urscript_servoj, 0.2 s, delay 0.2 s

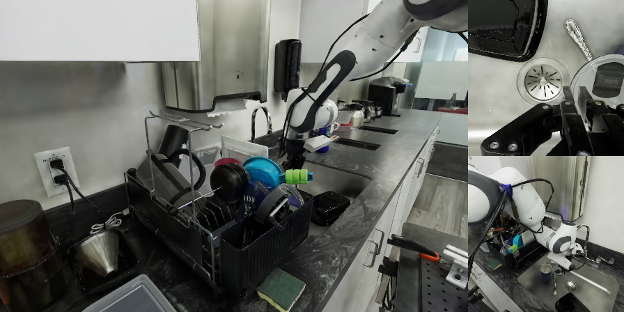R joints -37 38 11 -110 -12 145 -10, 561 -264 28, -1 2 -100, 16 99 2, 9. Camera 245 566 448, 55 -76 -35, -81 -58 -1
servoj([-0.6379, 0.6568, 0.1912, -1.9139, -0.2050, 2.5368, -0.1753])
rq_move(228)

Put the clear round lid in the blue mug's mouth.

servoj([-0.5494, 0.5680, 0.2000, -2.0601, -0.2068, 2.6055, -0.0475])
rq_move(255)
